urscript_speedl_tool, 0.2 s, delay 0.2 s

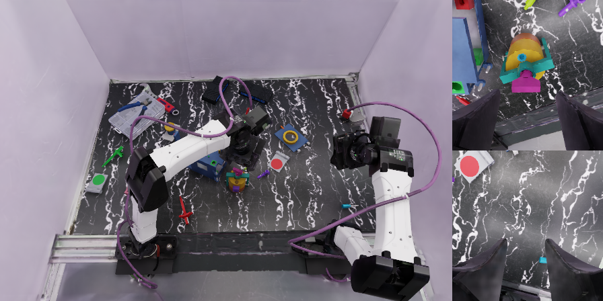R 343 757 408, -17 77 62, 97 0 26, 42. L 34 802 412, 13 96 24, 91 -2 -42, 59. Camera 962, -1 87 50, 100 1 0

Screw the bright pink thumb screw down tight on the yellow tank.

speedl(in_tool([0.000, 0.000, 0.000, 0.00, 0.00, 0.00]), a=5) # right
rq_move(129) # right
speedl(in_tool([-0.002, -0.002, 0.004, 0.01, -0.01, 0.00]), a=5) # left
rq_move(79) # left
